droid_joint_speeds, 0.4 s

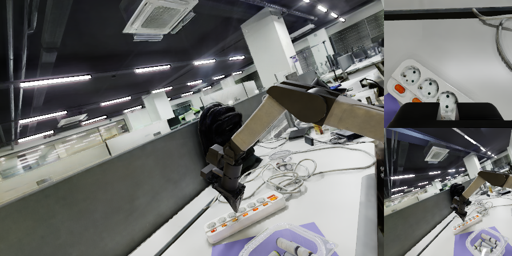R joints -1 142 113 -26 0 0, 573 -12 63, 57 -1 -82, -2 -100 -1, 0. Camera 107 489 429, 72 -69 -5, -66 -65 -38

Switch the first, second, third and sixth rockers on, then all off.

[0.02, 0.01, 0.00, 0.03, 0.00, 0.00, 1.00]
